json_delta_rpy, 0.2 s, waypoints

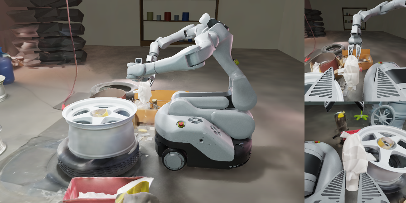R 421 -98 511, 8 70 -71, 99 -11 -1, 38. L 411 109 615, 0 -93 -37, -100 0 0, 118. Camera 109 1775 1073, 14 -93 -34, -99 -15 0

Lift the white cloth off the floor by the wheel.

{"right": {"position": {"x": -2.9, "y": 1.9, "z": 1.3}, "rotation": {"roll": 0.4, "pitch": 0.3, "yaw": 0.5}, "grip": 0.24}, "left": {"position": {"x": -0.1, "y": 0.0, "z": -0.2}, "grip": 1.00}}
